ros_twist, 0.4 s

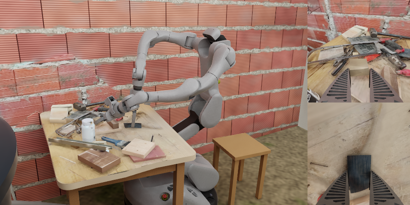R 519 -28 20, 14 -4 -99, 30 95 0, 60. L 731 -23 72, 40 -72 -56, -87 -50 1, 56. Camera 985 1693 816, -31 -89 -34, -94 33 0

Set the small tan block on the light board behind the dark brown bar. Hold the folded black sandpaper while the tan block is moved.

right_twist: {linear: {x: 0.000, y: 0.000, z: 0.000}, angular: {x: 0.00, y: 0.00, z: 0.00}}
right_gripper: {position: 0.054}
left_twist: {linear: {x: 0.001, y: -0.001, z: -0.014}, angular: {x: 0.00, y: 0.00, z: 0.00}}
left_gripper: {position: 0.044}
